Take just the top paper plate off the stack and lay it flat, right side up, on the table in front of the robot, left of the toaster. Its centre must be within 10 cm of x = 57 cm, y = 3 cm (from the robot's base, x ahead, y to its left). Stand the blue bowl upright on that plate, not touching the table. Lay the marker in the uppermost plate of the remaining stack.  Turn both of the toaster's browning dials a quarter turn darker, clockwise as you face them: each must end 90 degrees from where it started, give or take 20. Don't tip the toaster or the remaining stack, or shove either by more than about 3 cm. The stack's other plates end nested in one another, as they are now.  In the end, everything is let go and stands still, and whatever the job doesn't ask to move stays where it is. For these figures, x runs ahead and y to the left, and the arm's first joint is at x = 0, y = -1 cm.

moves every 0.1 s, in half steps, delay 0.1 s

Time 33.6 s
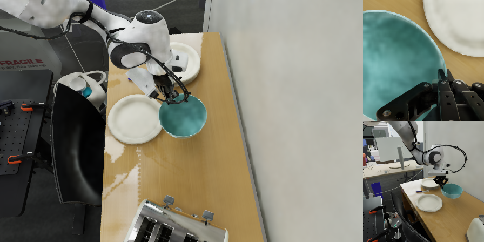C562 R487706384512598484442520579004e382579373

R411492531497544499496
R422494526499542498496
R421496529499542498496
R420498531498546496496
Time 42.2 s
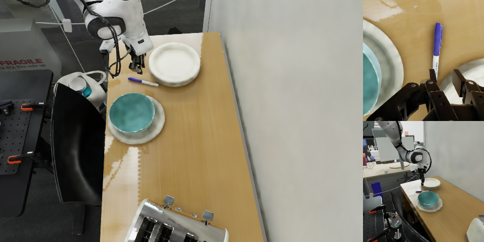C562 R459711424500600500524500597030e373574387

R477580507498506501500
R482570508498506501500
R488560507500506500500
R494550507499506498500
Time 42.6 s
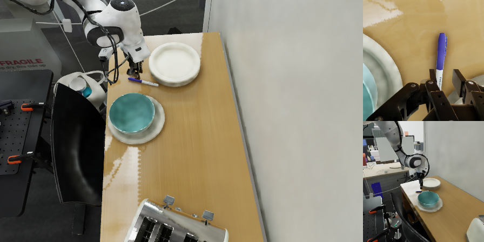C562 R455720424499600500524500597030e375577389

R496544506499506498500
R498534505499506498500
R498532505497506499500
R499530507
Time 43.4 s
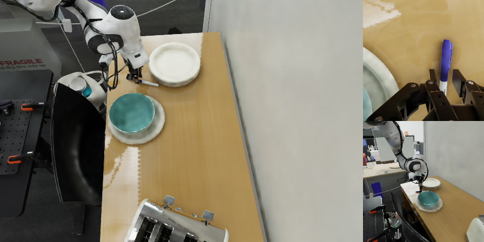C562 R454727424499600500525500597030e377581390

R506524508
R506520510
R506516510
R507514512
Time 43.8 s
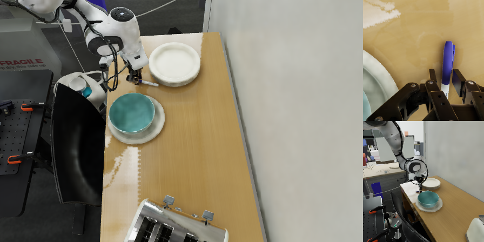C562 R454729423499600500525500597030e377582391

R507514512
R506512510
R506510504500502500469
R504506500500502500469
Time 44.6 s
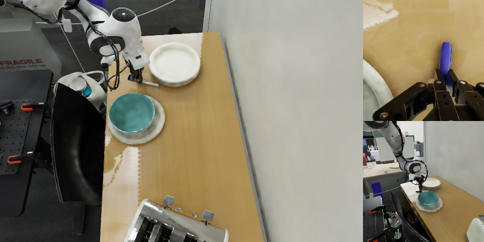C562 R454731425500600500527500596013e378584392

R500498496500500500487
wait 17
R494490496
R492482490
R487458479
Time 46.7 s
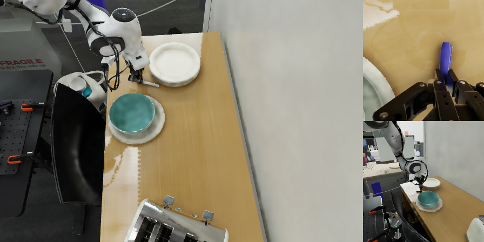C562 R455731425500600500528500596013e378583391

R482436466
R487406469
R493386473
R508370492501500502490
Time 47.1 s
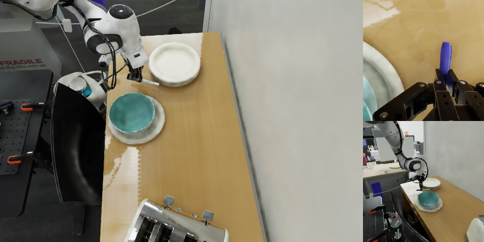C562 R455723422501600501528499596013e375578389

R522362510503498503490
R545376531503498503490
R564392545505498502490
R579430554
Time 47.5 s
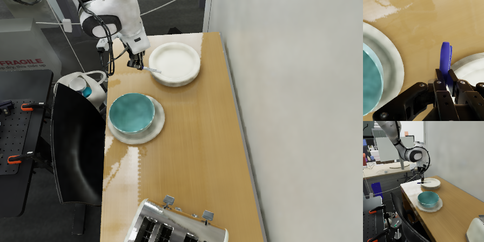C562 R460703424503600504527496596013e370570385

R583464558505500502490
R584492560506500504490
R584526560506500504490
R586550560504500505490
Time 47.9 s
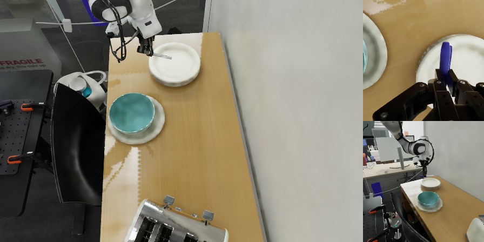C562 R471694432504600507527492596013e372572385

R579560554
R570576549504498505490
R562588545
R553590539
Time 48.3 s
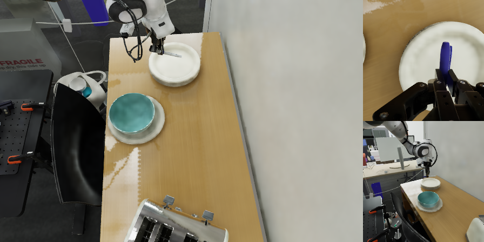C562 R480700438504599509527490596013e379583388

R544586532
R533576527502500504490
R526564521
R521554519
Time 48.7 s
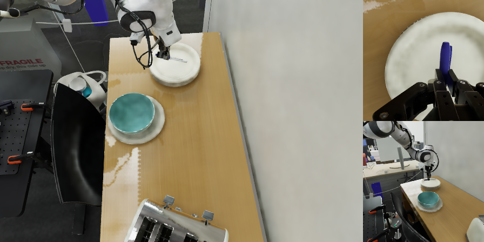C562 R485712441504599510527489596013e385593391

R518538516
R514534514
R512530512
R508530510
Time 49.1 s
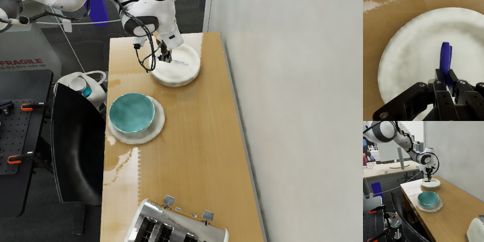C562 R486717442503599510527489596013e386598391

R506532510
R506532510
R506530510
R508528510
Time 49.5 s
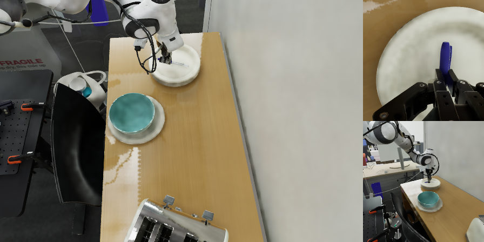C562 R486719442503599510527490596013e387600392

R509522511
R509518511
R509514511
R508514510
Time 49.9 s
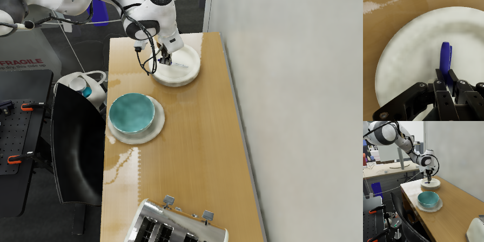C562 R486721442502599510527490596013e387601392

R508514510502500499518
R508514510502500499518
R508514508502500499517
R507510506502500499509
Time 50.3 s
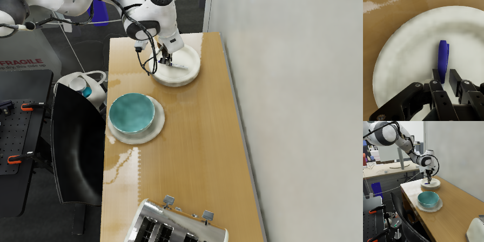C562 R487721443503599510527489596026e388602392

R503506503
hold
hold
hold
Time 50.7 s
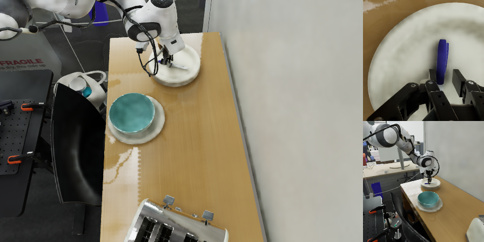C562 R487723443503599511527489596030e388604392

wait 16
R497488497
R497476497
R499456481496496502500
R499438466495494504500
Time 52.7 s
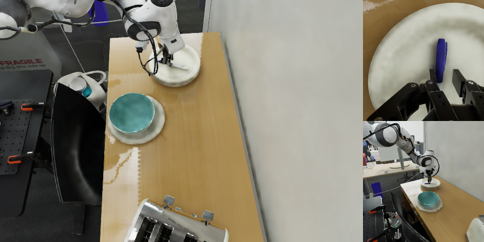C562 R488721443503599511527488596030e388602391

R500434426489484509511
R502434391481476512511
R505444352472468516509
R508456332468462518500
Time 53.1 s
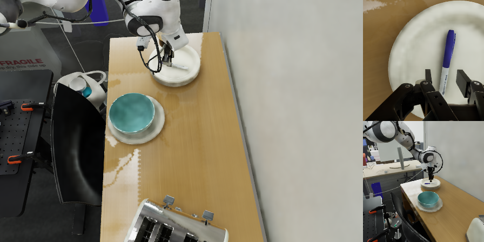C562 R489712435500600508519492598042e388597388

R511468324467460520500
R515476324465458521500
R521484327465456519500
R527490331465456519500
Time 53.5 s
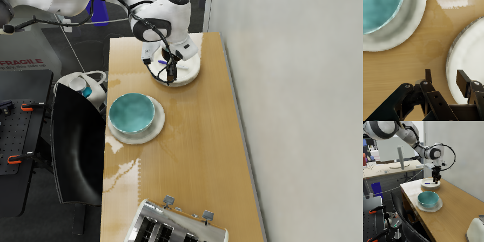C562 R489707409490599493499507600042e389594382

R529498332464456517500
R534506332464456517500
R537510330462456518500
R537512330462456518500
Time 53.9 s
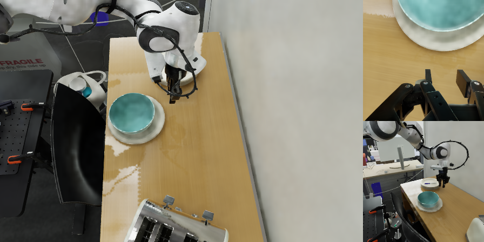C562 R490705383484596476475520595042e391596377

R539510330462456518500
R539508330462456518500
R539506330462456518500
R539504330462456518500
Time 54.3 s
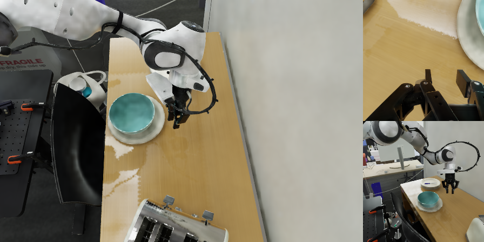C562 R493706357483589458453530583042e394600373

R542510331464456517500
R544516332464456517500
R550526334465454515500
R550534336464454513500
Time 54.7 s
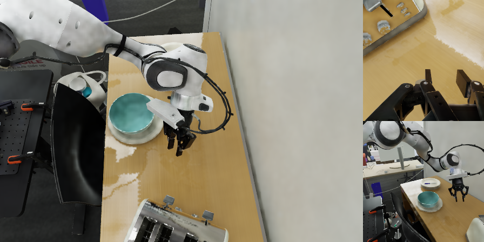C562 R495708331484580442433535565042e396604369

R549536347466456512500
R545534360468458511500
R542524393475466508500
R537516424478472505500
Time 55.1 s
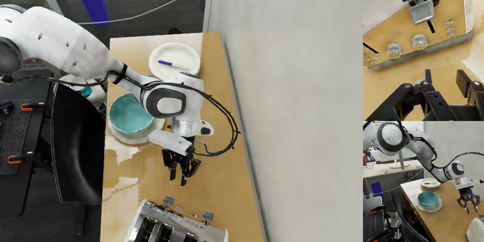C562 R497713308491570429419536546042e398610364

R535504459486482502500
R532498484488486498500
R532494498490490498500
R530494500491492495500
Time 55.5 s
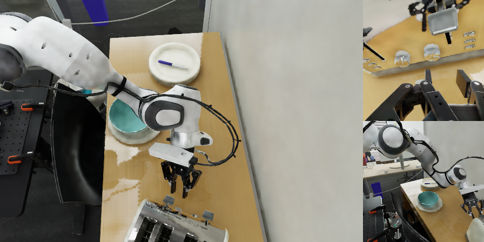C562 R498715300494567426415535539042e399612362

R529494501491494495500
R529494501491494495500
R526496500492496497500
R520498500494498496500
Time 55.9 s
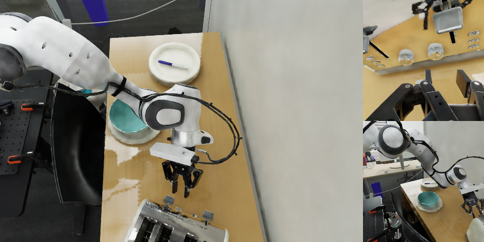C562 R500714300496566425414536536042e399613362

R513502499
R506502498
hold
hold
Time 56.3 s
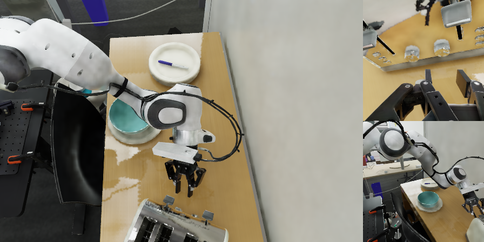C562 R502715301498564423414537534042e399615363

R496496500
R496496500
R494498500
R494498500
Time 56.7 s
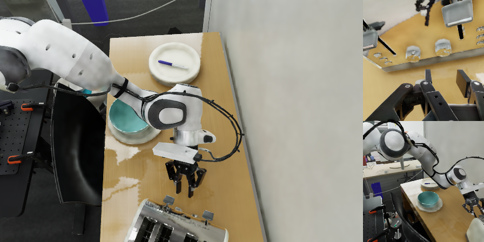C562 R503715300498564423414538534042e399616362

R494498500
R494498500
R494498502
R496498502
R496498502
R497498503
R497502497
R494506492
R491514478
R486520467
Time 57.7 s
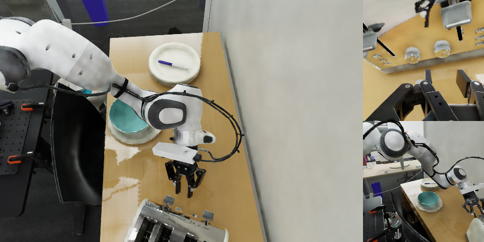C562 R502715300497564423414538535042e399616362

R486520467
R490522465
R494522470
R497522473
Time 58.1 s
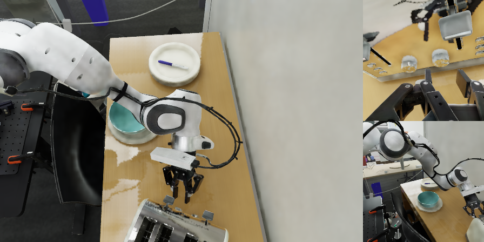C562 R500716296495563423414537536042e399616361

R500520474503494497500
R501520476503494497500
R501518478503496497500
R500518478
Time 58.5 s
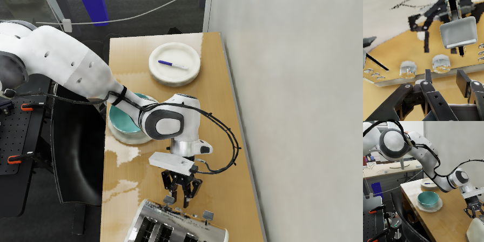C562 R499717293495563423414537536042e399616359

R501516478
R502516484501494497500
R504516488501494497500
R505514491501494497500
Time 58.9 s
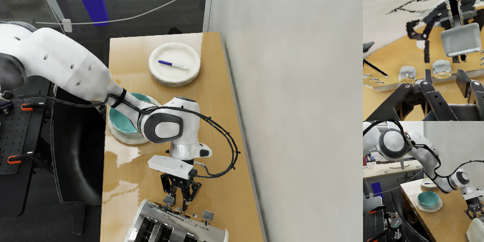C562 R498717290495563423414537536042e399616359

R507514495
R507512495
R507512495
R504512494
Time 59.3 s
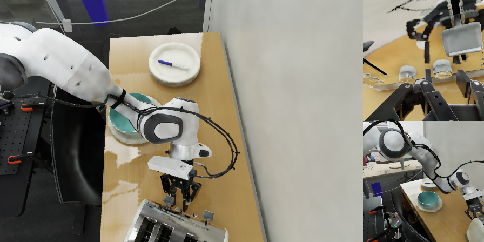C562 R498718290496564423414537535042e399616359

R502508495
R501504497
hold
hold
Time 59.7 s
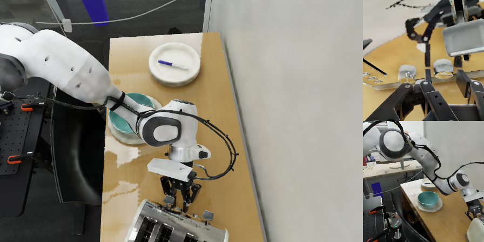C562 R499719289497564423414538534042e399616358

hold
R500498500500502500460
R500498500500500500460
R500498500500500500462
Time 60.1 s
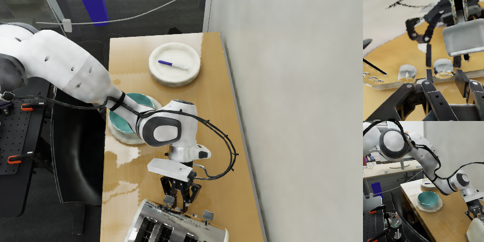C562 R499719289498564423414538534033e399616358

R500498500500500500472
R500498500500500500473
R500498500500500500473
R500498500500500500473
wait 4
R500498500498502496490
R500498500497502493490
R500498500494502481490
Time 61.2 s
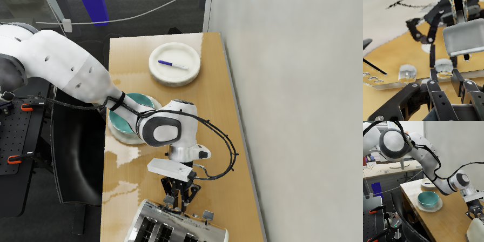C562 R499719289498564423414538534027e399616359

R502498499489502470490
R500498500486502462490
R500498500485502459490
R500496500486500456490
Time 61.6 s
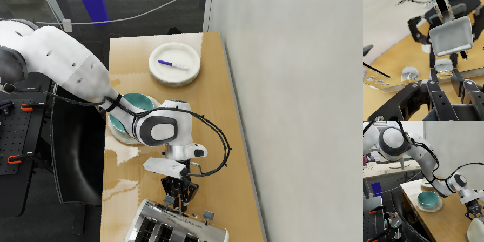C562 R499719289505559419421552533027e399615362

R500496500485500454490
R498496501483502455490
R498496501483502455490
R498496501481504456490
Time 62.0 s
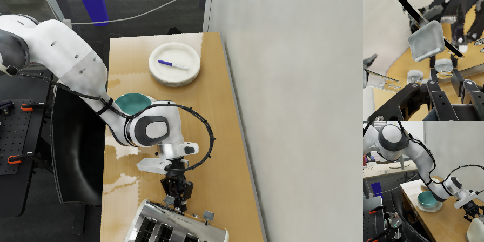C562 R500719289517550415436571529027e398615369

R498496501481504454490
R498496501481504456490
R498496501482504458490
R498498501486504467490
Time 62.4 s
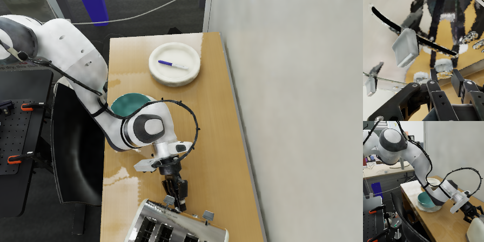C562 R500719289526538411454586523027e397620377

R498498501489502474490
R496498502491502484490
R496498502494502492490
hold
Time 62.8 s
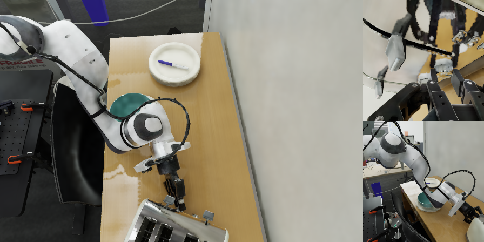C562 R500718289529531409465592520027e396625381

hold
R496500502497502499515
R496500502497502499515
R496500502497502499515
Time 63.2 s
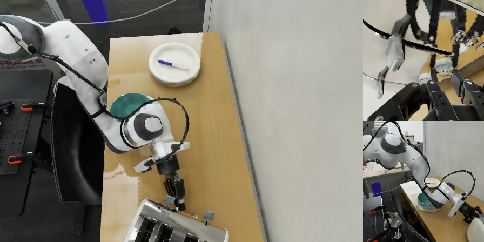C562 R500718289529530409466592519031e396625382

R498500501497500499508
hold
hold
hold
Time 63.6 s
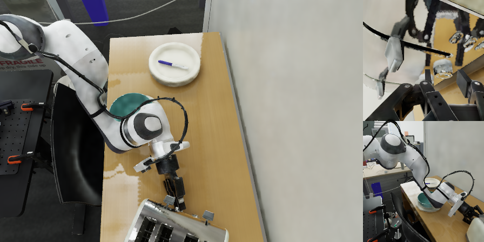C562 R500718289529529409467593519043e396625382

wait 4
R502500504502500506500
R502500504505500511500
R503500507511498526500
R505502511515498537500
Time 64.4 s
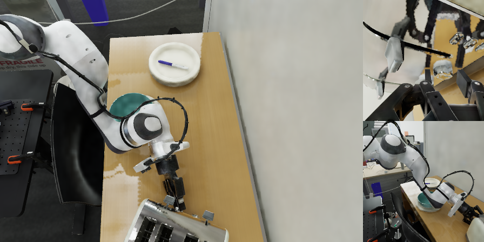C562 R499718289529529409465592518043e396625382

R504502514522500547500
R505500513526500552500
R508496508529500555500
R507494506530500557500
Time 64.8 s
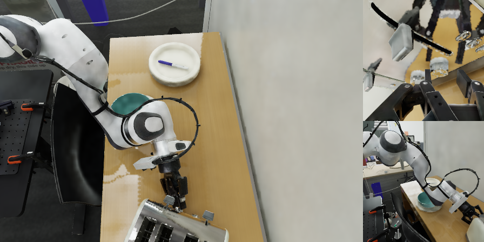C562 R499719291523539411446581522043e397620377

R505494502530498557500
R504496500529498555500
R504498498529498553500
R506500498528496551500
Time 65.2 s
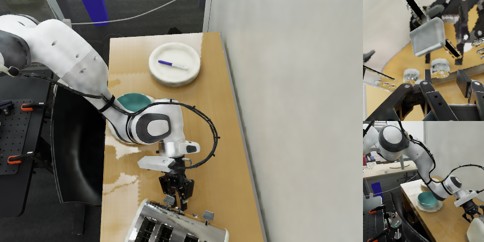C562 R498719290510553416426561530042e398615367

R506500500524496542500
R508500499519498531500
R509498501515498520500
R510500502511498511500
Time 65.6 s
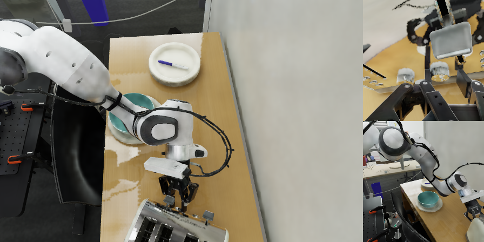C562 R497719289499561420416543533042e399615361

R510502504509498507500
R510504502508500503500
R510504502508500503500
R511502500507500501500
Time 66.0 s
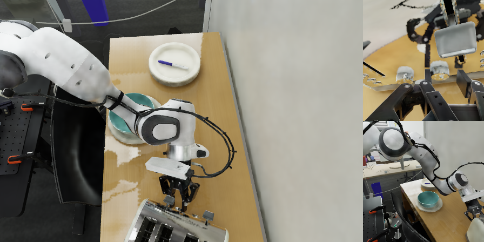C562 R498719290498562422414539534042e399615359

R507502497
R504502498
hold
hold
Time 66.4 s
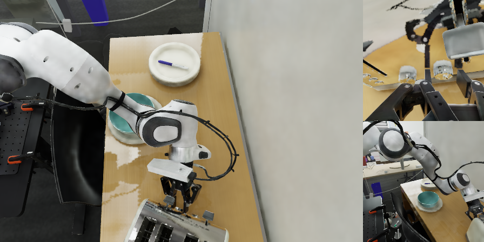C562 R499719289497565424414538535042e399616358

hold
hold
hold
hold
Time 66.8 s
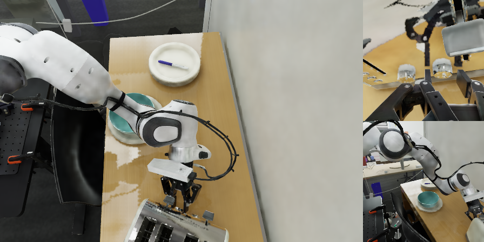C562 R499720290497565424414538535042e399616358

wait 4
R499496498498500501460
R499496498498500501460
R499496498498500501460
R499498498498500501471
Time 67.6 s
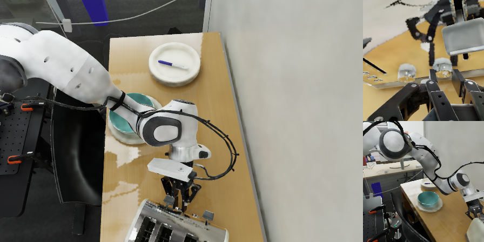C562 R499719290497565424414538535028e399616358

R497500499498500501473
R497500499498500501473
R497500499498500501473
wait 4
R497500499498502494490
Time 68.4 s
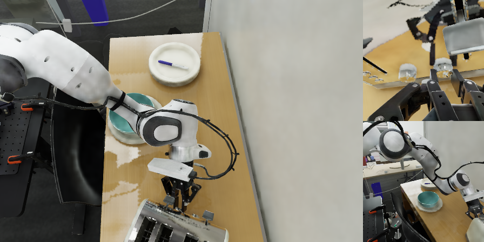C562 R499719290498564423414538534027e399616358

R499498498496502491490
R499498498493502479490
R499498498489502470490
R499498498487502460490
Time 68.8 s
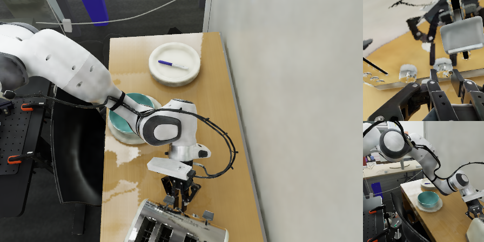C562 R499719290499562422416542534027e399616360

R499498498487502453490
R499498498486500452490
R499498498488500451490
R499498498486498452490
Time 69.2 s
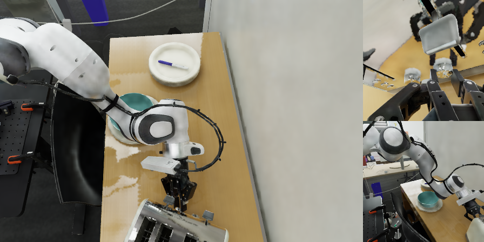C562 R499719290509554416427561531027e399616366

R499498498486498452490
R499498498486498452490
R499498498487498453490
R499498498488498455490
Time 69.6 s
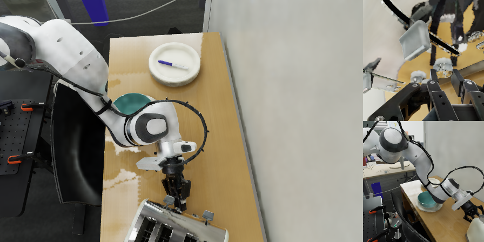C562 R500719289520542412445579526027e398619374

R497498499487498458490
R497498499491498467490
R497498499494498474490
R497500499498498486490
